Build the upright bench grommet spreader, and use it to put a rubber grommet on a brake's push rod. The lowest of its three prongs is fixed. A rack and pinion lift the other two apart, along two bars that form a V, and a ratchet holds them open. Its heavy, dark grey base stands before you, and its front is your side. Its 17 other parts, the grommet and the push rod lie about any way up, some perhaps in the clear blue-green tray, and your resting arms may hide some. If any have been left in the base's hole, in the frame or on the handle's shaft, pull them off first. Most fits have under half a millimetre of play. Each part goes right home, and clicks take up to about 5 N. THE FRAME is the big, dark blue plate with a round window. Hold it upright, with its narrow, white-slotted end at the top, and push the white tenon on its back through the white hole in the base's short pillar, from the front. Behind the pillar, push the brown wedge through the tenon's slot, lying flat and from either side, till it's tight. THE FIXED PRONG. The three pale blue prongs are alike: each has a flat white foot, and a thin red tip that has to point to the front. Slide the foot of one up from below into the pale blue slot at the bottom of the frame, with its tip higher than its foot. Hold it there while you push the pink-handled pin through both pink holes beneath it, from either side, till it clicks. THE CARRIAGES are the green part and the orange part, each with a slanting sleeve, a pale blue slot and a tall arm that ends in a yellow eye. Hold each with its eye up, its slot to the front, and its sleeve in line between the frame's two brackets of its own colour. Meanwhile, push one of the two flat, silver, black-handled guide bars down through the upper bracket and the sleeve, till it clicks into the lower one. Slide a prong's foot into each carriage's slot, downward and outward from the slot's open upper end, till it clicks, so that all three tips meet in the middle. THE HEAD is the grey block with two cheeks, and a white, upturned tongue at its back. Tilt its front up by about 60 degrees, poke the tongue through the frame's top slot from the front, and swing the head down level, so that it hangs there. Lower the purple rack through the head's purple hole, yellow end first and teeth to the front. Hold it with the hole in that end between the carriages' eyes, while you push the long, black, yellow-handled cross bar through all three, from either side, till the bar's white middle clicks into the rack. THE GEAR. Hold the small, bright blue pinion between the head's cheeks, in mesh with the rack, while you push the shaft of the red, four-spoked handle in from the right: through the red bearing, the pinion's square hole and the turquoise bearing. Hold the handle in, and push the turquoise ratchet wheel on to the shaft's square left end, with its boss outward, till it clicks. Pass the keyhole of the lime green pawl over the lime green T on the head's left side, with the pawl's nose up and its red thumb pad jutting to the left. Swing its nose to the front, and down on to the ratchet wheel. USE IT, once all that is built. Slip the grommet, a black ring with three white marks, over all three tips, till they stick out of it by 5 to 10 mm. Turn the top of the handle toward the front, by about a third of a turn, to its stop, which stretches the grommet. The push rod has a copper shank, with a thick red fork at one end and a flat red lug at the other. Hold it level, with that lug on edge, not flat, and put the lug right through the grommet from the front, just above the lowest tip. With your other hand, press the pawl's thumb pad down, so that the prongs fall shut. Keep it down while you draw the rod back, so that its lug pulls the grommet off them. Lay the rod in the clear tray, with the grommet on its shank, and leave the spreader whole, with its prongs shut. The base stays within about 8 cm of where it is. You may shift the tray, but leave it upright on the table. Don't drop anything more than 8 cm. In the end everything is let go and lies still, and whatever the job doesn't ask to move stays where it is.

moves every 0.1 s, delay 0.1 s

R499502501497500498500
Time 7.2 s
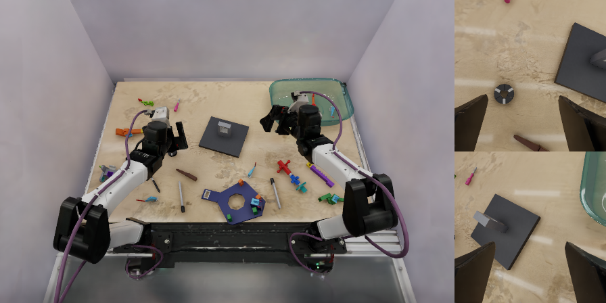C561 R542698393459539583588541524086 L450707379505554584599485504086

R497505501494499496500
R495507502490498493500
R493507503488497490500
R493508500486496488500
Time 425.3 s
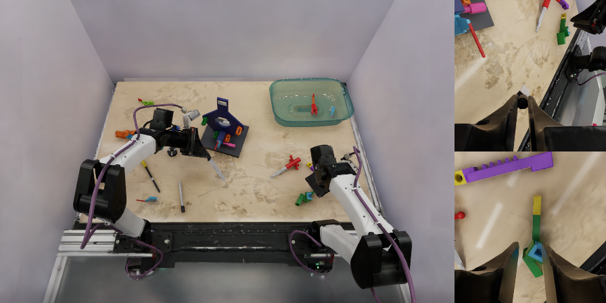C561 R584725336534590527550507414031 L485706360587547512547425453013

R502489503488503511507
R501491503488501512500
R500492503488500514506
R500492502488499514500
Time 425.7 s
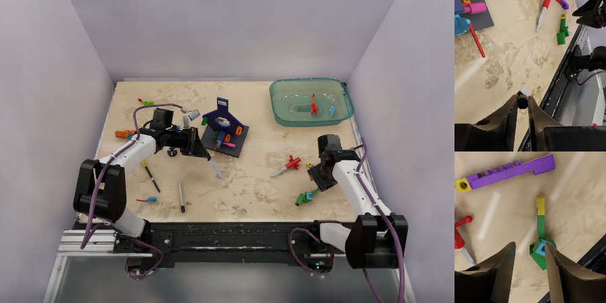C561 R585723339527595517544503410038 L485706360587547512547425453013

R501492500489498515500
R501492499490497515500
R501491496489496518500
R501490494488495520500
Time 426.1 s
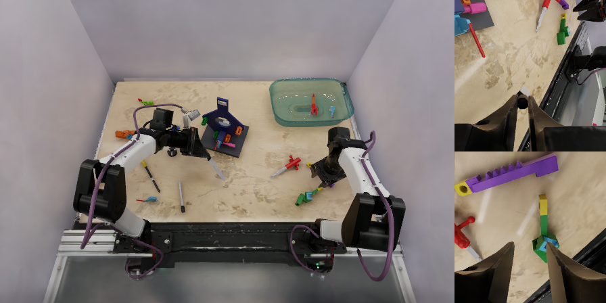C561 R586723341515599507543500410041 L485706360587547512547425453013

R502489490488494523500
R501487486489492525500
R498486482491491528500
R496487481492490530500
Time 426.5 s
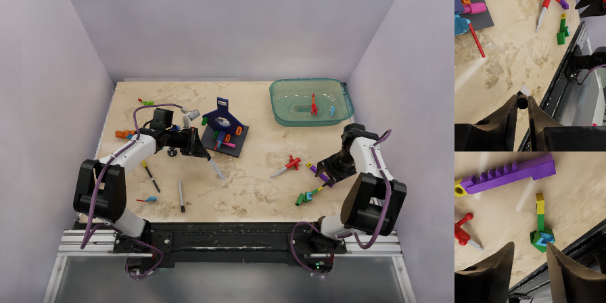C561 R589722341496600498544500410041 L485706360587547512547425453013

R492493483495492524500
R490498487497493518500
R489500491499495511500
R490502492499496509500
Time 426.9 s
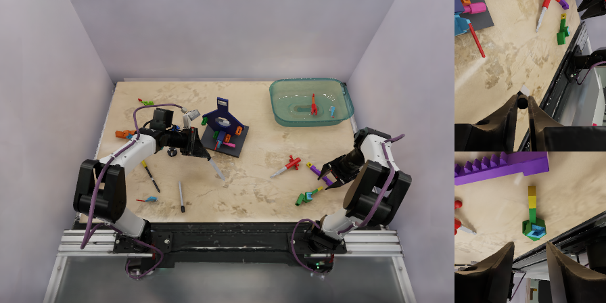C561 R590722338479598493548504412041 L485706360587547512547425453013

R491505491498498507500
R493506494499498506500
R494507495499499506500
R495506496500499505500
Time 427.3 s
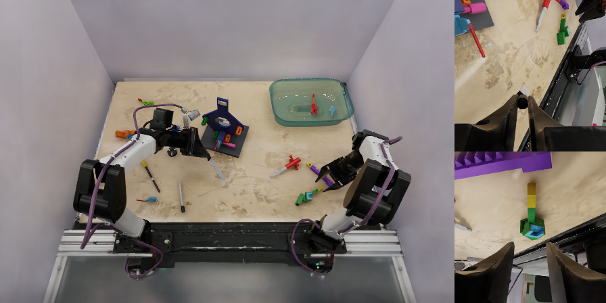C561 R589724336476597491549505413041 L485706360587547512547425453013

R495503497499499505500
R496500497500499504500
R497498497500500504500
R496497497500500504500
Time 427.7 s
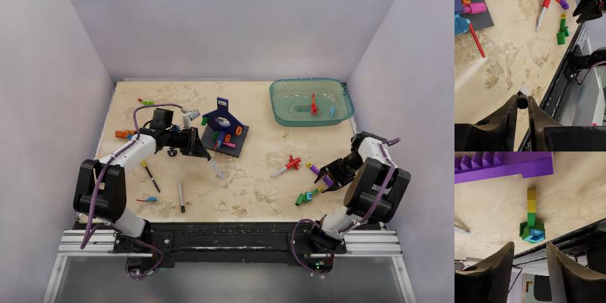C561 R588726336475596491550505413041 L485706360587547512547425453013

R496497496499500504500
R496496496499500504500
R497497496499500504500
R497497495499500503500
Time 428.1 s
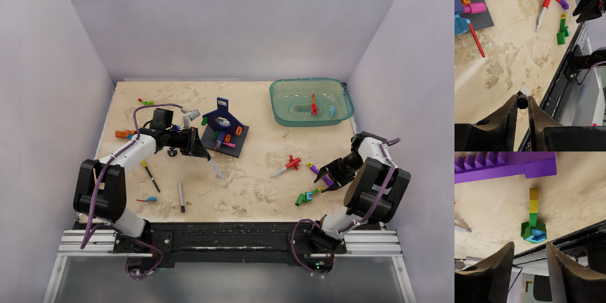C561 R588726337474596492550507414041 L485706360587547512547425453013

R498497495498500503500
R498498496
R498499497
hold
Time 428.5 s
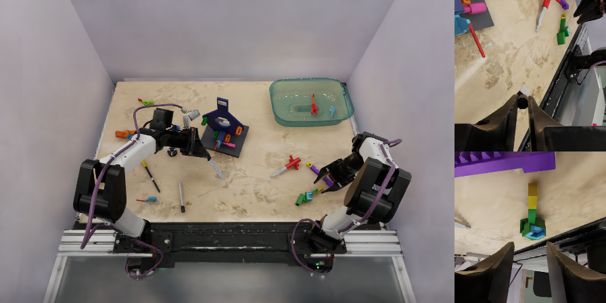C561 R587725336471595491550507414041 L485706360587547512547425453013

hold
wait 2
R500509501
R499518501
R499521501501501499500
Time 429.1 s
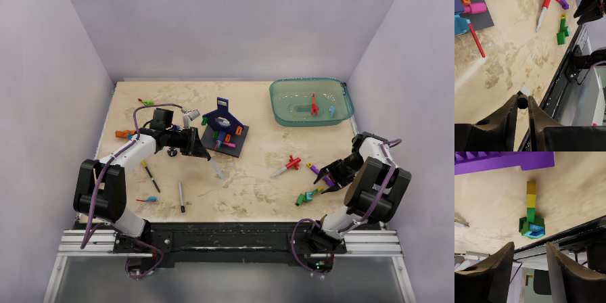C561 R587726335470595490550507414041 L485706360587547512547425453013

R499521502
R500517505503501498500
R501516507503501497500
R500515507503501498492
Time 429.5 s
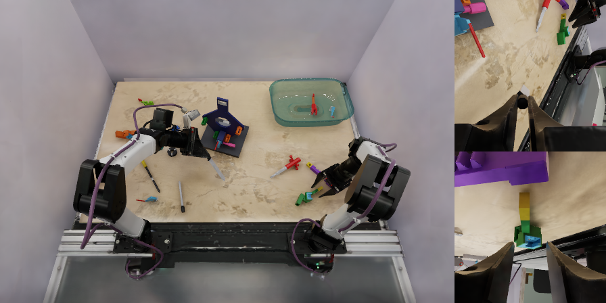C561 R586731333470595489550506413041 L485706360587547512547425453013

R499514506503501498492
R499513505503501498491
R498512505502501498500
R498512506
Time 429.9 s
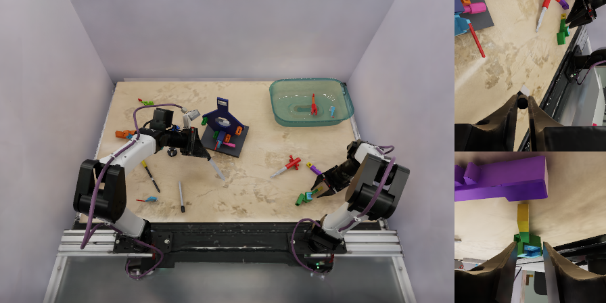C561 R586734333470595489549506413032 L485706360587547512547425453013

R497512506
R497511505
R497510505
R498509505
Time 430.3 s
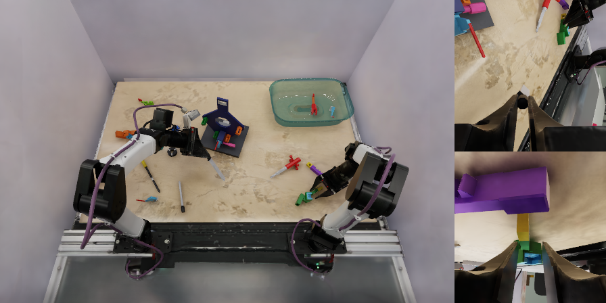C561 R585736333470595489549506413031 L485706360587547512547425453013

R498508505
R498507505
R498505505
R498504505
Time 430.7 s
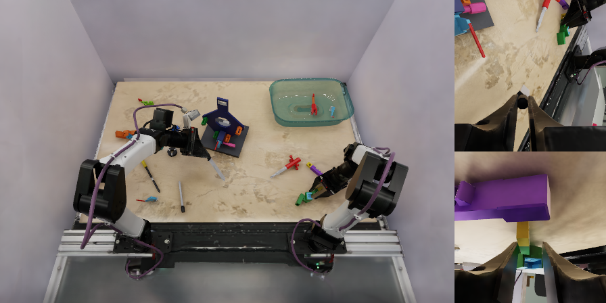C561 R585738333470595490549506413031 L485706360587547512547425453013

R498504504
R498504504
R499503503
R500502503
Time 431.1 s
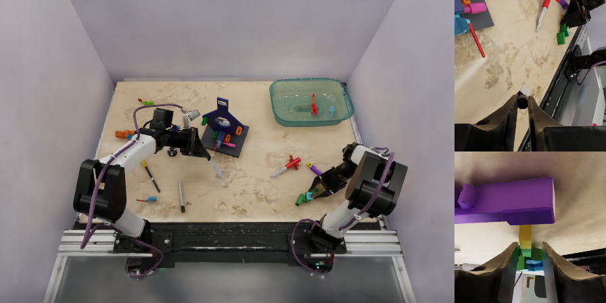C561 R585738334471595490549506413031 L485706360587547512547425453013

R500501502
hold
hold
hold
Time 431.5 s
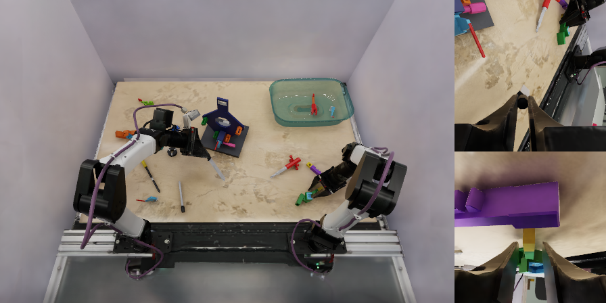C561 R585739335472595491549506413031 L485706360587547512547425453013

hold
R500500499500500500469
R500500499500500500469
R500500499500500500481
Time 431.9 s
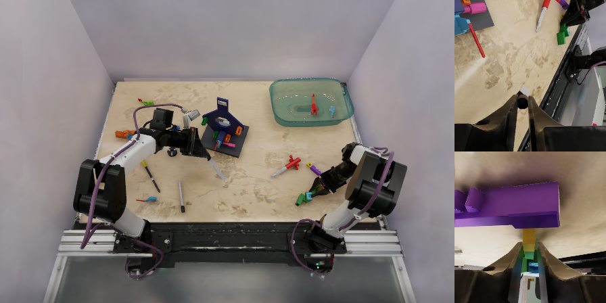C561 R585739335471595491549506413015 L485706360587547512547425453013

R500499500500500500491
R500499500500500500491
R500499500500500500491
R500494500
R500488499
R500483499
R500478500
R501479502
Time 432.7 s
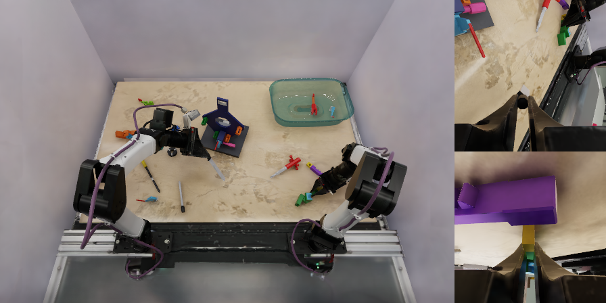C561 R584738334471595490549506413010 L485706360587547512547425453013

R502483504
R502488502
R501490501
R502491503
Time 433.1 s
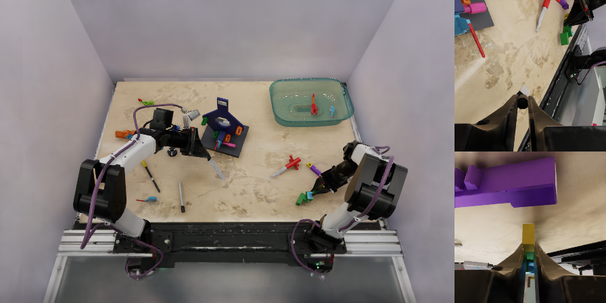C561 R584736334471595490549506413010 L485706360587547512547425453013

R502491503
R502492503
R502494502
R501497500
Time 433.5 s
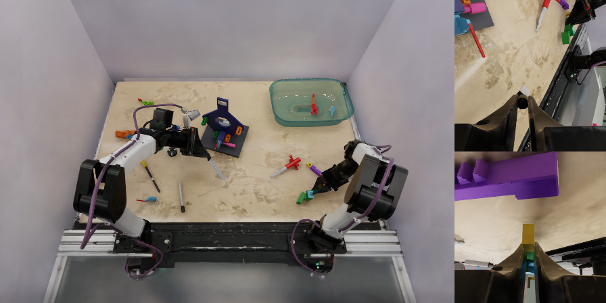C561 R585734334471595491549506413010 L485706360587547512547425453013

hold
hold
hold
hold
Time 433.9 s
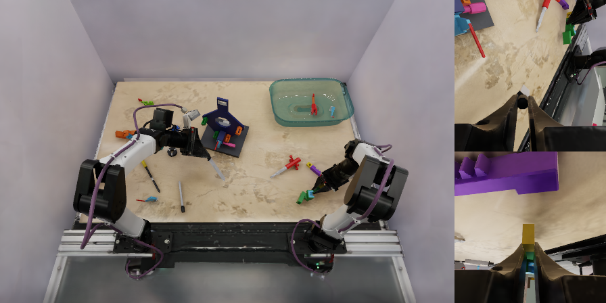C561 R585733334471595491549506413010 L485706360587547512547425453013

R500490502 L494501508500498501490
R500478503501499500491 L488502515501496501490
R502468514505500499491 L477502520501492503490
R502463522508500498491 L468503523502489504490
R501468522508500499491 L468505519501490505490
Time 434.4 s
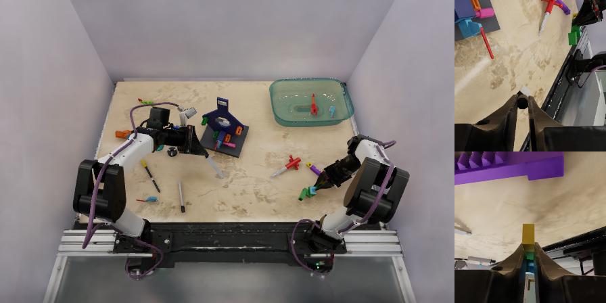C561 R586727337473596494549509413010 L481705363587547517549425455013

R498471525508500499491 L465506516501489507490
R496473528509500499491 L463505514501488508490
R495474529509501499491 L463503514501488508490
R494472533511501499491 L463501512502488508490
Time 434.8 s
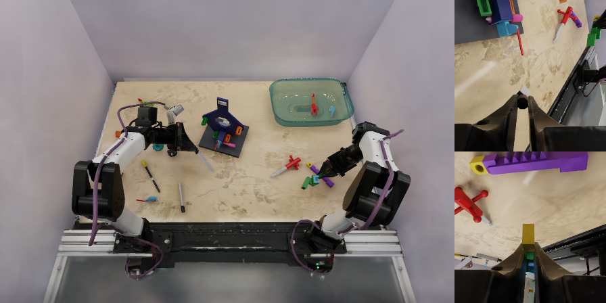C561 R587718346476597504550516415010 L471707368582550526557427462013

R492472534512500498491 L465499509502489508490
R492474532511500498491 L469499507502491507490
R487472533511499497491 L473496505503495506490
R484471532511499497491 L477494504504500505490
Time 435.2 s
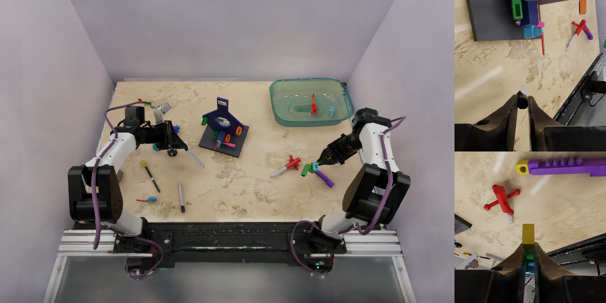C561 R586709355479597514552523418010 L462707371577554535564430468013

R484474530510499497491 L481492503504503505490
R477473531511497495491 L478483505506507504490
R472471531511497492491 L475478506507510503490
R465472528510495490491 L476474509508513501490
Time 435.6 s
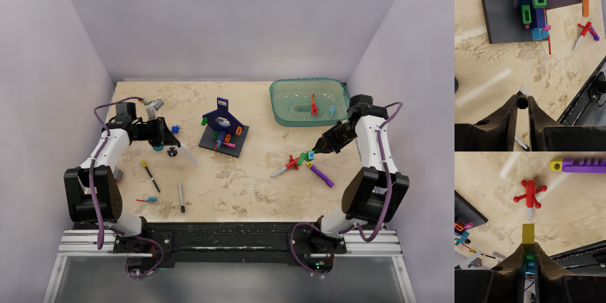C561 R580700363481596522557529423010 L455703373574555538567435463013

R463475525510496488491 L480473509508514499490
R468482519508498488491 L487476506507515498490
R469487514507499487491 L494478506506514497490
R467488512508499487491 L498478507506513497490
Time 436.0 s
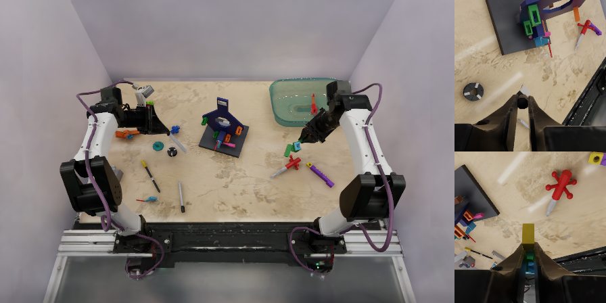C561 R566692368486595529567531432010 L447693380577552537564442450013

R465488512509499486491 L501478509507512496490
R476492512507500489491 L502485505504509496490
R476492511509501489491 L504486508504509496490
R475494510510501488491 L506486511504509496490
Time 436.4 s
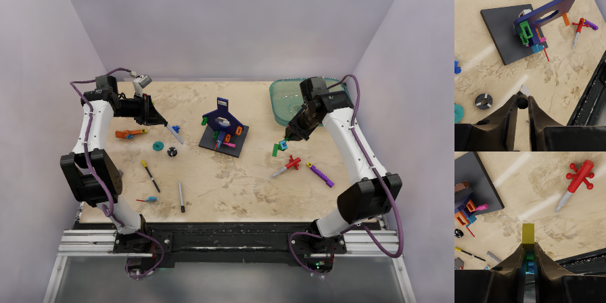C561 R554688368493594534574527439010 L447685384580549535559447438013

R468494509511500486491 L508483517506509496490
R459492508513498487491 L514482518507510496490
R461491509515499487491 L520482518507511496490
R470494511514501488491 L523485515506512496490
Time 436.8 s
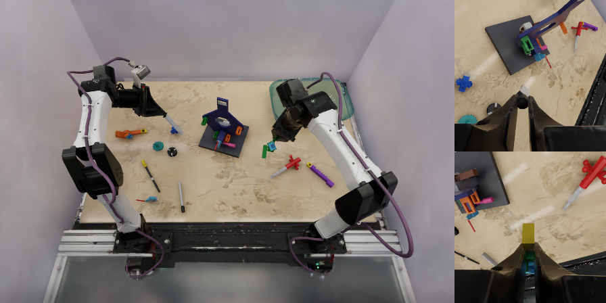C561 R542685366500591541581524447010 L447680391582546534555453431013

R469494510516501488491 L528486516506513496490
R467492511518501488491 L530488516506512495490
R472493511516501490491 L526490513505510496490
R468492512518500491491 L523493509504509496490
